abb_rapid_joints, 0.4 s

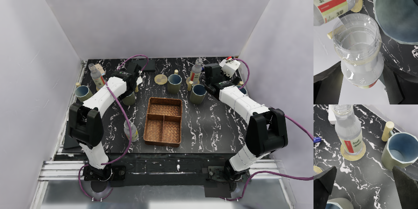R joints 17 97 70 -13 55 34, 444 -307 181, 65 -67 -35, -71 -70 1, 90. L joints -22 104 87 -51 -39 34, 396 282 158, 48 48 -73, -54 -50 -68, 59. Camera -98 44 853, 50 1 -86, 1 -100 -1
T_ROB_R: MoveAbsJ [16.8,96.6,69.9,-13.1,55.1,34.5], vmax, fine, tool0;
T_ROB_R: g_MoveTo 90.1;
T_ROB_L: MoveAbsJ [-21.6,103.8,86.6,-51.4,-39.1,33.7], vmax, fine, tool0;
T_ROB_L: g_MoveTo 58.8;

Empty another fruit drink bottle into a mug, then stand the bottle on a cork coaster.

T_ROB_R: g_MoveTo 90.8;
T_ROB_L: MoveAbsJ [-25.4,117.1,100.5,-77.6,-55.6,31.0], vmax, fine, tool0;
T_ROB_L: g_MoveTo 17.6;
